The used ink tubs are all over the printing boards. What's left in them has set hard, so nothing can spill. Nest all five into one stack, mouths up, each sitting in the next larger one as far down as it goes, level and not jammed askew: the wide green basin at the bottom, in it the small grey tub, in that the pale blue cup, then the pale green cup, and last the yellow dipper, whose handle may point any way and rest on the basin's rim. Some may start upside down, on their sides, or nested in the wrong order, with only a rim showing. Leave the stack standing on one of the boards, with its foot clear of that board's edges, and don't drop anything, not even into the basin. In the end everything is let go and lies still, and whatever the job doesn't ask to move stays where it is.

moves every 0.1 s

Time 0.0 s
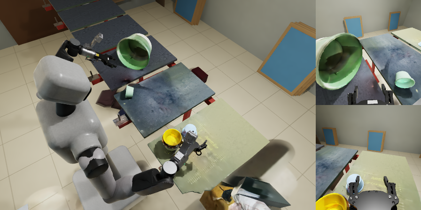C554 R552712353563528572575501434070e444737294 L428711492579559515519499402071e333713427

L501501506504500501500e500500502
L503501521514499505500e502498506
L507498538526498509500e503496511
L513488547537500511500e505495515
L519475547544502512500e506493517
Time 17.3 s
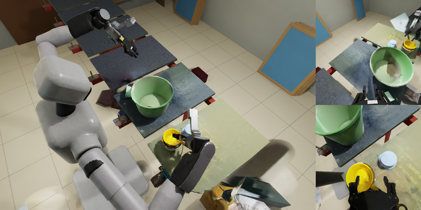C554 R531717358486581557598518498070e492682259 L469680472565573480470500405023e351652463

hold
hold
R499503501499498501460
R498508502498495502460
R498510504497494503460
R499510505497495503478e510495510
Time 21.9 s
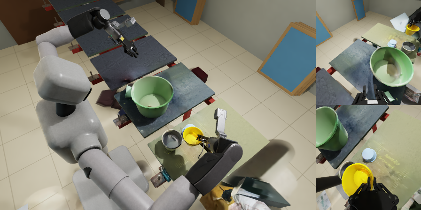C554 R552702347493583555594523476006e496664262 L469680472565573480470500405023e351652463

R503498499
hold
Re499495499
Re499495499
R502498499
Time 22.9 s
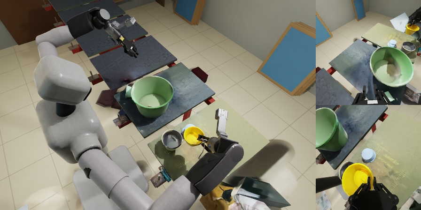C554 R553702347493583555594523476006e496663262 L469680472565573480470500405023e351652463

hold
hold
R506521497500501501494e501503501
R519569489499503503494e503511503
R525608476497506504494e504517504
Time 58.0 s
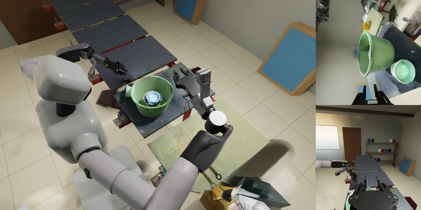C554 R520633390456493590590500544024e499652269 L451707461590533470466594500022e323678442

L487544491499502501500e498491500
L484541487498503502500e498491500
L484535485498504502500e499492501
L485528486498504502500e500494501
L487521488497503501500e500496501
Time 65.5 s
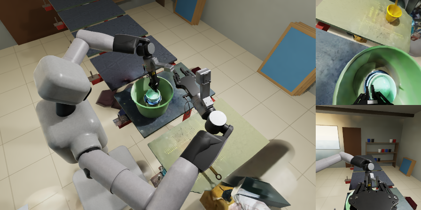C554 R520633390456493590590500544024e499652269 L499721436522591464443482420007e404648464

L500501500500500500514
L500500500500500500514
L500500500500500500510
hold
hold
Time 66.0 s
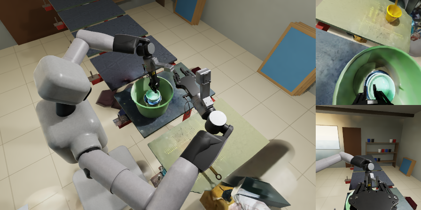C554 R520633390456493590590500544024e499652269 L499721436522591464443482420018e403648464

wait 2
L497492504
L494483508
L489471517501497496500
L485464522501493492500
L481461526500492490500
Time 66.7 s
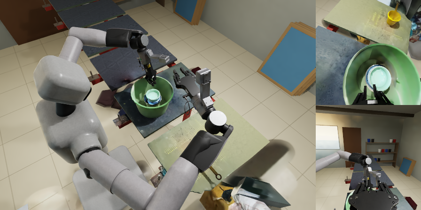C554 R520633390456493590590500544024e499652269 L493710443530589466447486416018e392645466

L478461527500493490500
L475463530500492491540e451495502
L474464530500492491540e452497499
L473466532501492491539
L473467531500492490521
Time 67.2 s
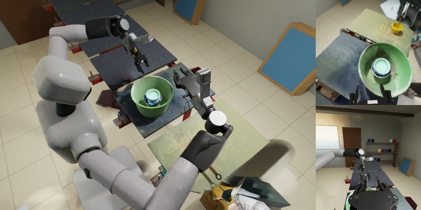C554 R520633390456493590590500544024e499652269 L480692459549583472458494410065e368646467

L472468531500492490509
L471469531500492491500
L477474524500492491500
L483480518500492490500
L491490508500496494500
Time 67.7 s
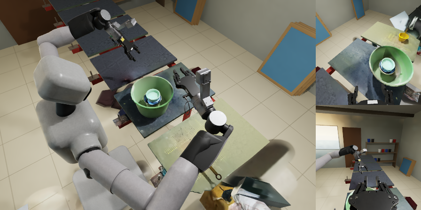C554 R520633390456493590590500544024e499652269 L469681471565574480470500405070e351654464

L497496502
L500498499
hold
hold
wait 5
R507512501497501500500e501500501
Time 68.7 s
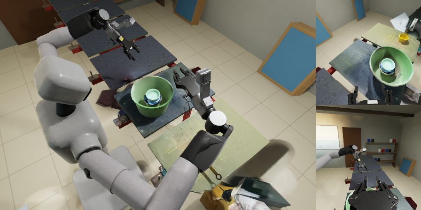C554 R520633390457494590590500543024e500652269 L468680472565573480470500405070e350655464

R523546501487505501500e501499502
R544589497473510502500e502498504
R558622482463513503500e503497505
R563639458457516503500e503497506
R562644431453518503500e502497505
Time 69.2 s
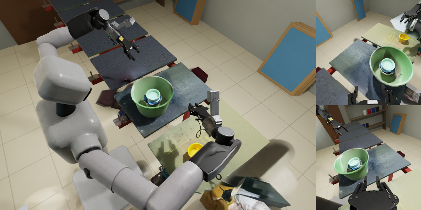C554 R545690378476548584596521516024e500651271 L468680472565573480470500405070e350655464

R554629409454517503500e502496506
R542604401459515503500e502496506
R529573412467513502500e502497504
R516540443480508501500e501498503
R507512479492503500500e501499502
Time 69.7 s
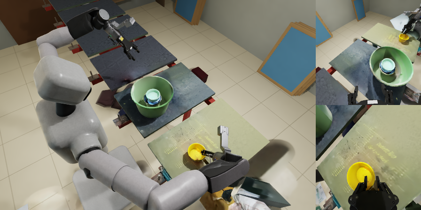C554 R562731339488587548595524481024e501650272 L468680472565573480470500405070e350655464

R502501496
hold
hold
hold
R499508503e502502503
R497523507e505505507
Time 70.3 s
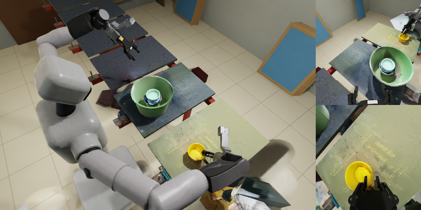C554 R562733340489587548595523480024e501650273 L468680472565573480470500405070e350655464

R495528507e506506508
R495518502e503504505
R498506500
hold
hold
hold
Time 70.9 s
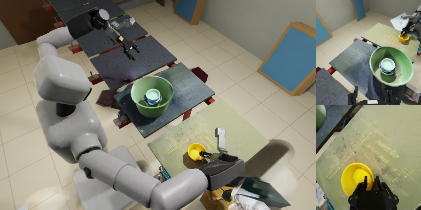C554 R561739341488587547595523481024e503651274 L468680472565573480470500405070e350655464

R500500501501500500476
R500500501501500500476
R501500499500500500488
R501500499500500500494
R500500500500500500494
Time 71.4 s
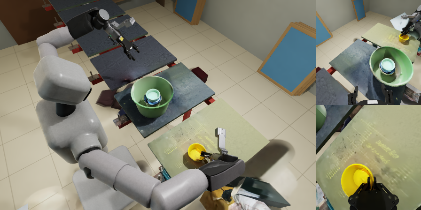C554 R561738341488587548595523481007e502651274 L468680472565573480470500405070e350655464

R499500500500500500494
R498490503
R496479506
R491465518501498500494
R486458527502496499494e496497493
R482455536503494498494e497500495
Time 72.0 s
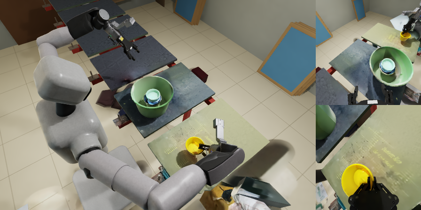C554 R556725348487587547596523484007e501648273 L468680472565573480470500405070e350655464

R479456540505495499494
R477459540504495500494
R477458541503495499494
R477460542502495499494
R476460543503495499494e503489514
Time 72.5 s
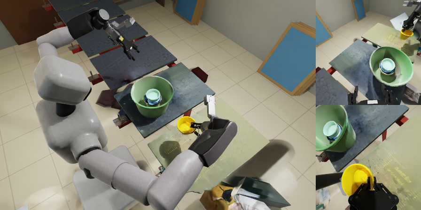C554 R545706368483585550597524492007e501643277 L468680472565573480470500405070e350655464

R476462542503495498494e503488516
R475463542503494499494
R476466540502494499494
R478466539502495499494
R480470535502496499494
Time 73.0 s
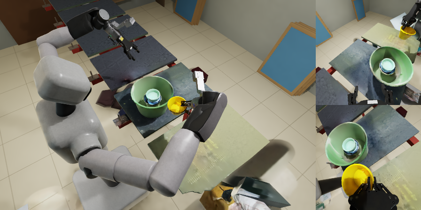C554 R532689388479583552597524501007e502636287 L468680472565573480470500405070e350655464

R481471533503496499494
R483474530503495499494
R485476528502495499494e495480522
R486479525502495499494e493480521
R488481521502496498494
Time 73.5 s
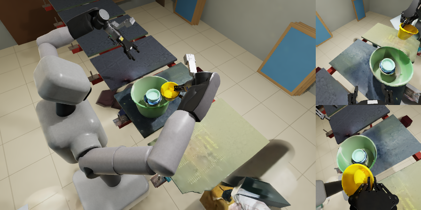C554 R524678402476581553597522511007e501630297 L468680472565573480470500405070e350655464

R493488512
R498494505
R501497501
R500498500
R499498500
R499498500
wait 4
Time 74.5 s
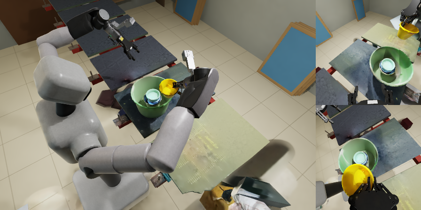C554 R523676404475581554597522512007e501628301 L468680472565573480470500405070e350655464

R497506507499499500494e501500508
R489523525496498500494e502500528
R477545545492496501494e502502552
R464563555489494501494e500508567
R456569555489494501494e496514569
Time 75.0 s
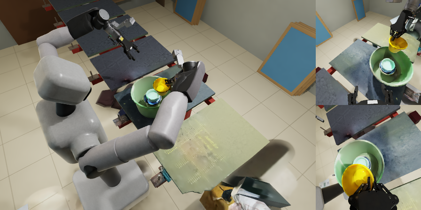C554 R512693423472585544596524515007e501629318 L468680472565573480470500405070e350655464

R455562545491494501494e493516560
R468542527494496500494e494513539
R486519510497499500494e497507516
R498505502
hold
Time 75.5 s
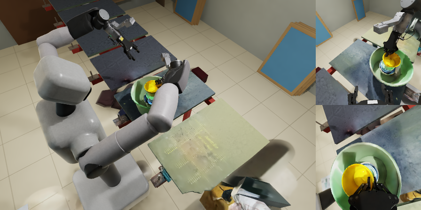C554 R502707432470588537595525517007e499634333 L468680472565573480470500405070e350655464

hold
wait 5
R500508500e501504502
R500522499499499501494e503510504
R498526498e504512505
R499516498e502507503
